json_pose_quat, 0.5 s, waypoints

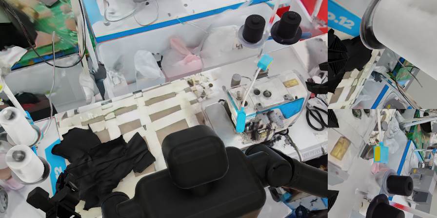R 265 -549 299, 72 39 -57, 48 -88 0, 94. L 261 366 162, 88 -12 -45, 13 -87 47, 9. Camera -251 197 1327, 48 -18 -86, -35 -94 0
{"right": {"position": [0.265, -0.549, 0.299], "rotation": [0.114, -0.859, -0.221, -0.448], "gripper": 0.094}, "left": {"position": [0.261, 0.366, 0.162], "rotation": [0.176, 0.833, 0.181, 0.493], "gripper": 0.009}}

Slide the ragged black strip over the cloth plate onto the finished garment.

{"left": {"position": [0.275, 0.441, 0.090], "rotation": [0.160, 0.834, 0.181, 0.496], "gripper": 0.000}}
